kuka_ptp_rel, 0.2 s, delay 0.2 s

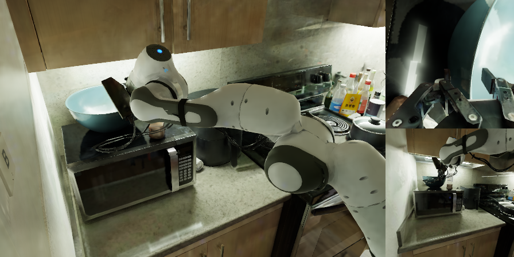R joints 15 43 -3 -52 -4 135 101, 884 203 390, 65 7 -76, 75 8 65, 52. Camera 45 566 827, 67 -55 -50, -63 -77 0

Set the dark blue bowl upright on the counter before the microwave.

PTP_REL {A1 0.00, A2 -0.13, A3 -0.03, A4 -0.34, A5 0.01, A6 0.12, A7 0.02}
GRIP(0.0)
